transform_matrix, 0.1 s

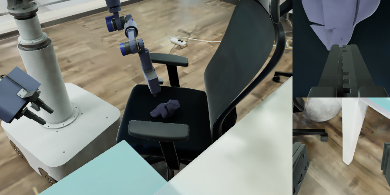R 374 -299 875, 63 34 -70, 48 -88 1, 41. L 409 233 632, 17 17 -97, 78 -63 3, 0. Camera 906 -510 1353, -46 62 -64, 80 60 0
right matrix: 0.616 0.477 0.627 0.374 0.339 -0.879 0.336 -0.299 0.712 0.006 -0.703 0.875; gripper: 0.041
left matrix: 0.604 0.779 0.169 0.409 0.762 -0.626 0.166 0.233 0.235 0.028 -0.972 0.632; gripper: 0.000

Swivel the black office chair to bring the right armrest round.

right matrix: 0.616 0.477 0.627 0.374 0.339 -0.879 0.335 -0.299 0.711 0.006 -0.703 0.875
left matrix: 0.645 0.723 0.248 0.429 0.721 -0.683 0.116 0.259 0.253 0.104 -0.962 0.635
